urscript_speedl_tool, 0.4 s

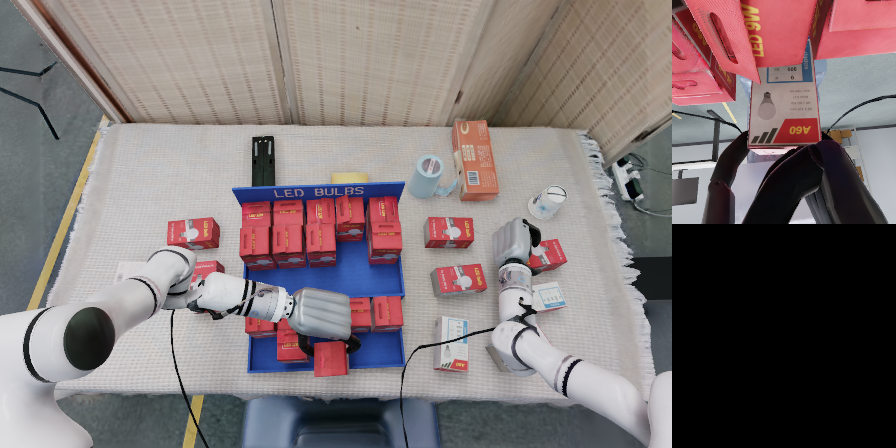R 432 786 271, 51 86 -6, -17 17 97, 91, tips -39 76 133, -46 154 136, -41 83 78, -53 81 63, -67 76 50. L -13 716 53, 8 66 -74, 100 -9 3, 56, tips 31 85 127, 50 130 142, 41 79 82, 51 81 63, 66 81 50. Camera 872, 0 92 40, 100 0 0

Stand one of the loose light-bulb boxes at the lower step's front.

speedl(in_tool([-0.002, -0.001, 0.002, 0.02, -0.01, 0.00]), a=5) # right
rq_move(36) # right
set_thumb([0.000, 0.000, 0.000]) # right
set_index([0.000, 0.000, 0.000]) # right
set_middle([0.000, 0.000, 0.000]) # right
set_ring([0.000, 0.000, 0.000]) # right
set_little([0.000, 0.000, 0.000]) # right
speedl(in_tool([0.044, 0.000, -0.033, 0.08, -0.07, -0.18]), a=5) # left
rq_move(164) # left
set_thumb([0.000, 0.000, 0.000]) # left
set_index([0.000, 0.000, 0.000]) # left
set_middle([0.000, 0.000, 0.000]) # left
set_ring([0.000, 0.000, 0.000]) # left
set_little([0.000, 0.000, 0.000]) # left
